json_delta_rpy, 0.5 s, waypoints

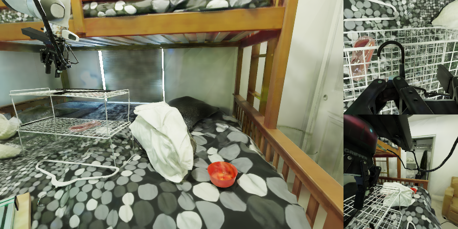R 274 516 448, -23 22 -95, -59 74 32, 50. Camera 228 -480 502, 56 77 -30, 80 -60 -1

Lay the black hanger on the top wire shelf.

{"arm": {"position": {"x": -32.0, "y": -24.7, "z": 28.6}, "rotation": {"roll": -1.6, "pitch": -6.2, "yaw": -0.7}, "grip": 0.71}}
